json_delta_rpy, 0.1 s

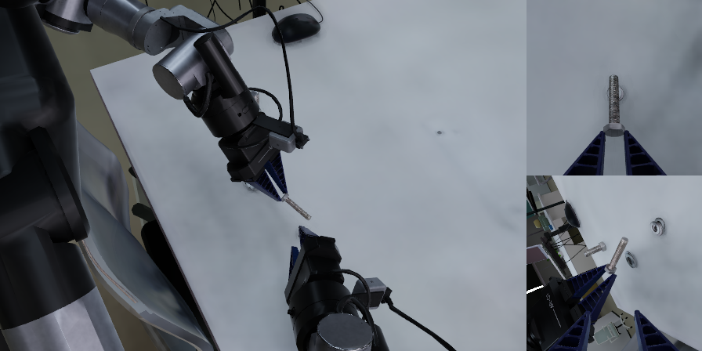R 355 -144 127, 35 84 -42, -43 -25 -87, 37. L 383 -24 89, 31 -52 -80, -86 -51 0, 18. Camera 53 -634 1038, 27 55 -79, 90 -44 0

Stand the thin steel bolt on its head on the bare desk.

{"right": {"position": {"x": 5.4, "y": 12.1, "z": -4.8}, "grip": 0.37}, "left": {"position": {"x": -1.6, "y": 1.4, "z": 0.4}, "rotation": {"roll": -3.3, "pitch": -1.9, "yaw": 0.0}, "grip": 0.00}}
